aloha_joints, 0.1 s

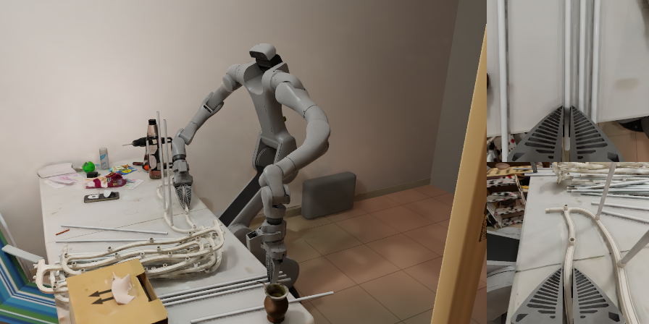R joints -92 -61 -17 -106 17 -7 40, 198 -150 19, 23 66 -71, 94 -33 0, 15. L joints 56 70 29 -78 -26 66 -45, 223 566 16, 0 0 -100, -27 -96 0, 9. Base. Camera 1039 1577 941, -53 -78 -34, -83 56 0
[0.976, 1.214, 0.504, -1.364, -0.448, 1.147, -0.778, 0.08, -1.599, -1.061, -0.301, -1.849, 0.297, -0.126, 0.701, 0.12, 0.000, 0.000, 0.000]

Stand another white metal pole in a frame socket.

[0.987, 1.221, 0.494, -1.375, -0.456, 1.147, -0.774, 0.00, -1.599, -1.061, -0.301, -1.849, 0.297, -0.126, 0.701, 0.07, 0.000, 0.000, 0.000]
